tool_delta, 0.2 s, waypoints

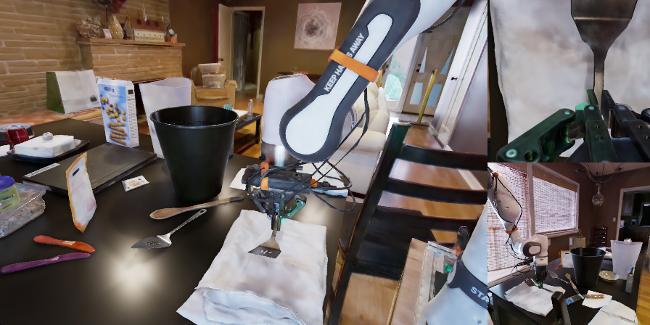R 96 395 521, 4 100 -4, -95 5 29, 11. Camera 479, 2 41 91, 100 -4 0

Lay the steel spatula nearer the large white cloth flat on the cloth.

R497465508495497501489
